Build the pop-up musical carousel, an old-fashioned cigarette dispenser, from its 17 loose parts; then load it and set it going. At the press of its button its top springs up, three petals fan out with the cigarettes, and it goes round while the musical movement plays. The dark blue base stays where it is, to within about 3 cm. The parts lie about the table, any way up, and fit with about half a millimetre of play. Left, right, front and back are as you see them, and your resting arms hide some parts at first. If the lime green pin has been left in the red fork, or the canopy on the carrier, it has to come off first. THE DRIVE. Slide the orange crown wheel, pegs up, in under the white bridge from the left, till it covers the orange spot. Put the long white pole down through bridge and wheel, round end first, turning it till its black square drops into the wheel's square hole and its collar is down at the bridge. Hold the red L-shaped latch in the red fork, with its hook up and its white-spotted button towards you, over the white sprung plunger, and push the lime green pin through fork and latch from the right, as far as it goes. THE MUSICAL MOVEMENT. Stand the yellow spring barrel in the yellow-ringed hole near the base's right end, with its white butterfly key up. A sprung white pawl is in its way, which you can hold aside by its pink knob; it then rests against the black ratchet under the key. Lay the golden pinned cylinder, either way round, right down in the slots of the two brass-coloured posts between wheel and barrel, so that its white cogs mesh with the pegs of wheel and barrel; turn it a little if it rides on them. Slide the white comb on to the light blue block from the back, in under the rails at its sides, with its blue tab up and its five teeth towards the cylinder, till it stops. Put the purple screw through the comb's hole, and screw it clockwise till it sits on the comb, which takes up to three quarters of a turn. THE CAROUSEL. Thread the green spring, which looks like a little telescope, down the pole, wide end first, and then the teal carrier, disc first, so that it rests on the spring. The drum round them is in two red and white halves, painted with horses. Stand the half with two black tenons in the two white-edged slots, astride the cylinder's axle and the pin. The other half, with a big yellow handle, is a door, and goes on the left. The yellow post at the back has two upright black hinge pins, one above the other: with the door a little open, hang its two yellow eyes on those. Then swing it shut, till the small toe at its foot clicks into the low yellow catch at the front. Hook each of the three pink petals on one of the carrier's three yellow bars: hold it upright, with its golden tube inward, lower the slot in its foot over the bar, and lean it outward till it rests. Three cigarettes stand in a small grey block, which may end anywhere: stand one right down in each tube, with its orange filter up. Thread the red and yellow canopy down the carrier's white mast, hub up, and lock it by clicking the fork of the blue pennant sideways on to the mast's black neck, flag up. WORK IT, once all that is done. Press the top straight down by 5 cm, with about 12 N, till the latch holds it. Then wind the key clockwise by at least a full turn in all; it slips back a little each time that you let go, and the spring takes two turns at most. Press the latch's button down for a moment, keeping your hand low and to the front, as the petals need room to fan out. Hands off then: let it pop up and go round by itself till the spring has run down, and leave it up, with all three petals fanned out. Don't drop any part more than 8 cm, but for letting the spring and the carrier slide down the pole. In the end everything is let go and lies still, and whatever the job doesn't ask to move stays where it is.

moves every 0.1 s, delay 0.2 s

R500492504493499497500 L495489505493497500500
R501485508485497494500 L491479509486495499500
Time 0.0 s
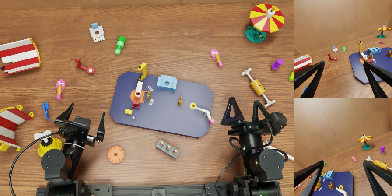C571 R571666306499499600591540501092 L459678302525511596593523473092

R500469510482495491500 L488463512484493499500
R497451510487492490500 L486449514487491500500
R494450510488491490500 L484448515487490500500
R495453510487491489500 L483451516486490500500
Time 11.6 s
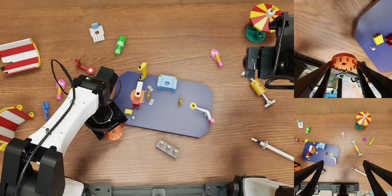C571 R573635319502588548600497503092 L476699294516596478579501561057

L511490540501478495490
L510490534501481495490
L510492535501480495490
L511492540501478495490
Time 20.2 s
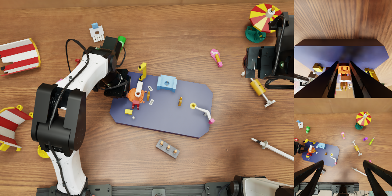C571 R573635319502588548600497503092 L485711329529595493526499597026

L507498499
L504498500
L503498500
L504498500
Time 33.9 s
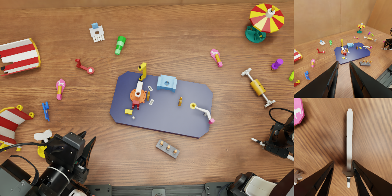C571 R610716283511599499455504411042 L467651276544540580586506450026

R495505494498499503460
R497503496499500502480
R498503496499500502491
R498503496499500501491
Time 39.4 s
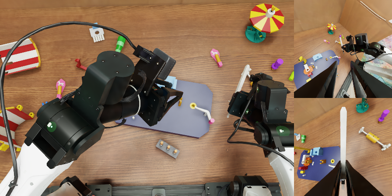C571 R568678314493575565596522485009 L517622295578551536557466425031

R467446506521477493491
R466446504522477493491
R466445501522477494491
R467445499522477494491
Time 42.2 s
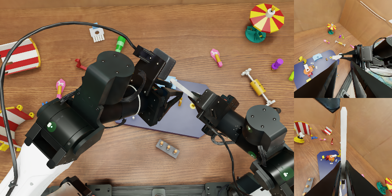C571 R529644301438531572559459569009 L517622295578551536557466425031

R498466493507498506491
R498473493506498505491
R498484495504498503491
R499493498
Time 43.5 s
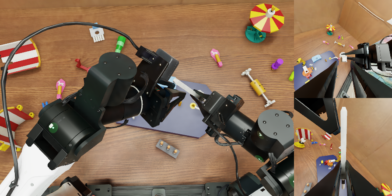C571 R529635299434522572559456567009 L519621294579550536555467424031

L510507509499498502500
L508505508
L508504507
L508506507
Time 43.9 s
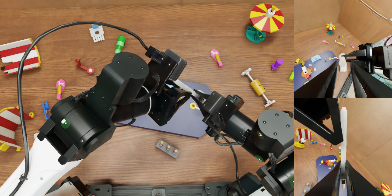C571 R529635299434522572559456567009 L522623295578551536557467424031

L507507507
L505507506
L504507505
L503506504
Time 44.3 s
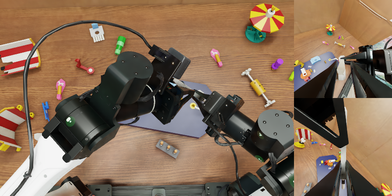C571 R529635299434522572559456567009 L524623296578551537557467424031

L503506504
L503506504499499502468
L503506504499499502468
L503505502499500501490
L504504501499501501491
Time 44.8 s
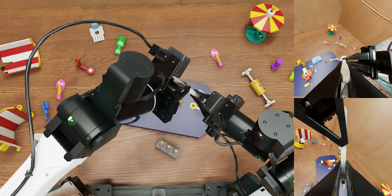C571 R529635299434522572560456567009 L523624297577551538558468425009

L504504501499501501491
L503504501
L503504501
L503504501
L503504501
L503504501
L503504501
L503504501
L503504501
R500500500500500500514 L503504501
R500500500500500500513 L503504501
R500500500500500500510 L503503500
L500497498
L498494497
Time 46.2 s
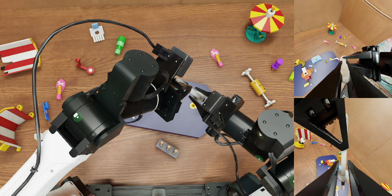C571 R529635300435522572560456567021 L525627298576554537559468426009

L498494498
R506499495 L491503504502499502491
R511497491 L484512511502497505491
R514495487 L479522516503497509491
R515491485 L474530522503496512491
R512490485 L473531522503497514491
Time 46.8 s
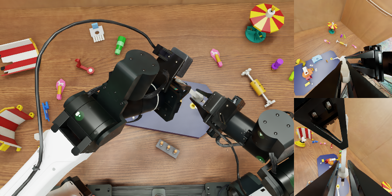C571 R531636298435524572560458568021 L523629300574556538561470426009

R510492486 L472533523503497515491
R510495488501499499500 L472535525503497515491
R510496487 L472540526502497517491
R507494490 L478533520501498514491
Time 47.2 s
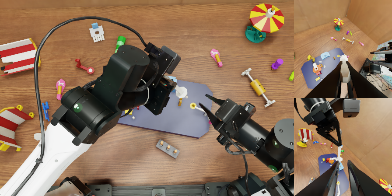C571 R535634294435523572561458568021 L516637306566562541565479427009

R505501492500499501500 L478532520500498514491
R505509493497499501500 L475534522500498514491
R506515493495499502500 L471540526499498516491
R503516495495498501500 L477534520499498514491
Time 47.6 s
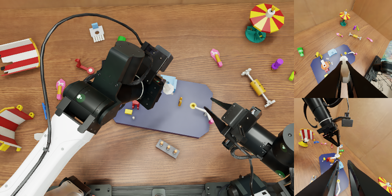C571 R537632292435522573561459567021 L510646311558569543568487428009

R501526496491498503500 L477533519499499514491
R501536497487498504500 L474534520498499514491
R502542497485498505500 L470539523497499515491
R501534497487498505500 L475534517497499513491
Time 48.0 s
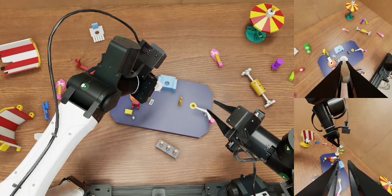C571 R539636291434523572562463569021 L505654318550575543570494429009

R500534496487497506500 L477531515497500512491
R500534496486498507500 L479527514498500511491
R500536496486498508500 L479528514497499511491
R500530495488498507500 L482524511497499509491
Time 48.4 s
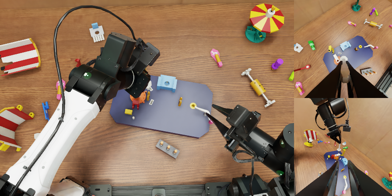C571 R540644291432527569563474573021 L499662323542581541570499429009

R500526495490498506500 L485522508498499507491
R499523496491498506500 L487520506499499505491
R499524496491499505500 L489520505499499504491
R500522497491499505500 L490518504499499504491
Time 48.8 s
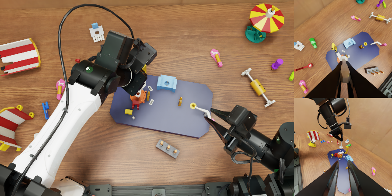C571 R540649290430528566564484575021 L497667325538584539570502428009

R501520497492499505500 L490517504499499504491
R501521498492500505500 L491517504499499504491
R500521497493499504500 L490517505498498504491
R500519497493499504500 L490516504498498504491
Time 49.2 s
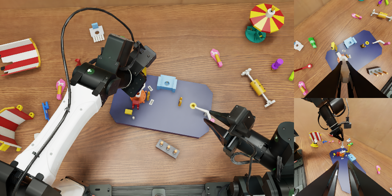C571 R540653290429529564564491576021 L497670325538584539569503428009

R500515498495500503500 L491513504499498503491
R500513498496500502500 L491510504499498503491
R500512498496500501500 L491508504499498503491
R500513498496500501500 L491508504499498503491
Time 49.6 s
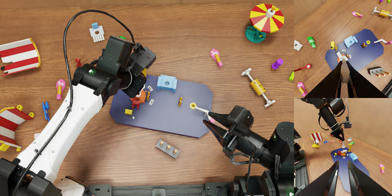C571 R540654289428529563565494576021 L497672325538584539569502428009

R500513498496500501500 L491508504499498503491
R500510499497500501500 L493507503499498503491
R501506499 L496505501
R501503500 L498503500
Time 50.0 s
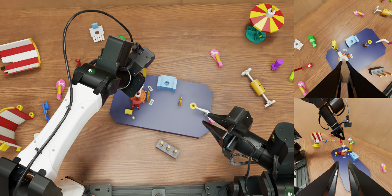C571 R540656289428530562564497576021 L495674326536585539570503429009

L499502500
hold
hold
hold
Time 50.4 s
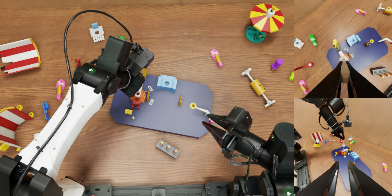C571 R540657289427530562564498576021 L495674326534585539570504429009

hold
L499503499499500499491
L499505498
L500505498
L501504500
L502504501
L502502500
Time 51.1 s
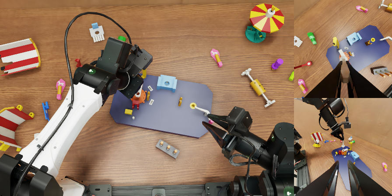C571 R540657289428530562565498576021 L494677326534586538571504430009

hold
hold
hold
L503498499
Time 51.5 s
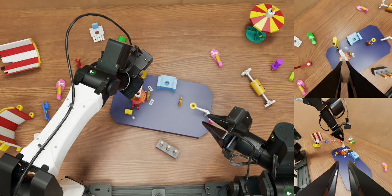C571 R540657289428530562565498576021 L494677326534586539571504430009

L505496499
L504497499
L504497499
L504498499
L504499499
L504499499
L504499499
L504499499
L504499499
L503499500
L502499499
L502499499
L502499499
L502499499
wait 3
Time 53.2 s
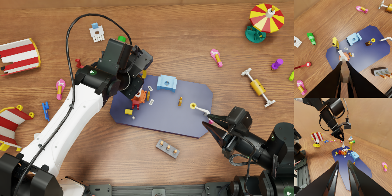C571 R540657289428530562565498576021 L494677326534586539571503430009

hold
L500500500
L500501499
L499503499
L498504499
L498504499
L497504499
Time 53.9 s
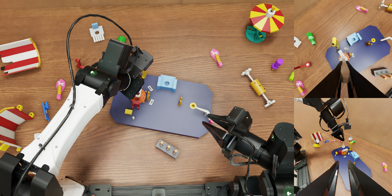C571 R540657289428530562565498576021 L494678326534586538571503430009

L497508499
L498512499500501499491
L498514499
L498515499
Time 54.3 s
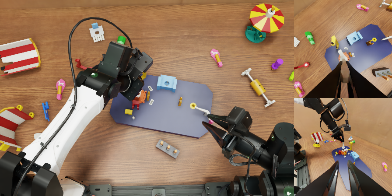C571 R540657289428530562565498576021 L494681326534586539571503430009

L498511499
L498511499
L499511500
L499512499
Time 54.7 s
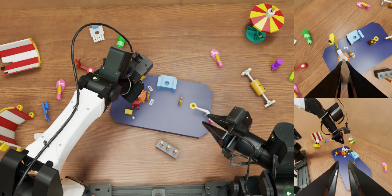C571 R540657289428530562565498576021 L494685325535585539571503430009

L498510499
L498510500
L498511500
L498513500
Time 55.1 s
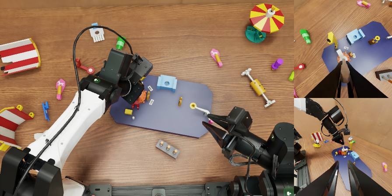C571 R540657289428530562565498576021 L494687325535585539571503429009

L498512499
L498508499
L498506499
L498506499
